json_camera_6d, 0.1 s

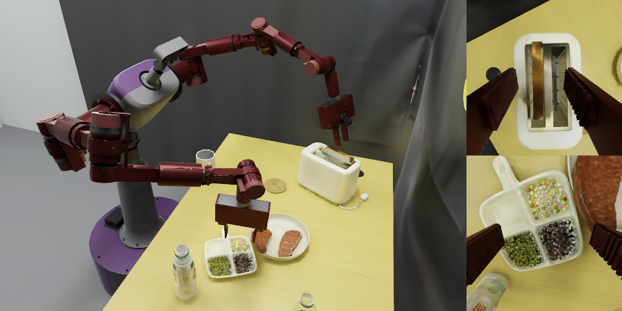R 22 262 1125, -5 77 64, 98 15 -10, 84. L 417 -60 1326, 25 92 29, -74 38 -56, 43. Base. Camera 949, 0 -83 -56
{"right": {"position": [0.022, 0.262, 1.125], "rotation": [0.176, -0.624, 0.762, 0.983, 0.150, -0.104], "gripper": 0.084}, "left": {"position": [0.417, -0.060, 1.326], "rotation": [0.629, 0.076, -0.774, -0.737, 0.378, -0.561], "gripper": 0.043}, "base": [0.000, 0.000, 0.000]}

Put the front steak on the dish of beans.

{"right": {"position": [0.057, 0.249, 1.133], "rotation": [0.254, -0.582, 0.772, 0.961, 0.245, -0.131], "gripper": 0.084}, "left": {"position": [0.417, -0.060, 1.326], "rotation": [0.628, 0.076, -0.774, -0.737, 0.378, -0.561], "gripper": 0.042}, "base": [0.000, 0.000, 0.000]}
